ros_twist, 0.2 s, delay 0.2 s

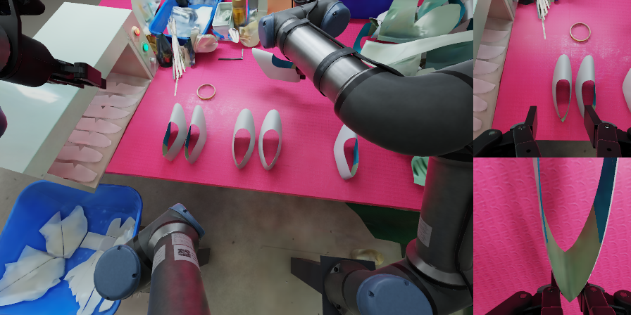R 730 -164 117, -8 -17 -98, 93 -36 -1, 17. L 379 370 428, 47 -1 -88, -1 -100 1, 48. Camera 88 0 764, 38 9 -92, 10 -99 -6

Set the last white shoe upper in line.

right_twist: {linear: {x: -0.251, y: -0.049, z: -0.011}, angular: {x: 0.00, y: -0.02, z: -0.80}}
right_gripper: {position: 0.000}
left_twist: {linear: {x: 0.000, y: 0.000, z: 0.000}, angular: {x: 0.00, y: 0.00, z: 0.00}}
left_gripper: {position: 0.048}
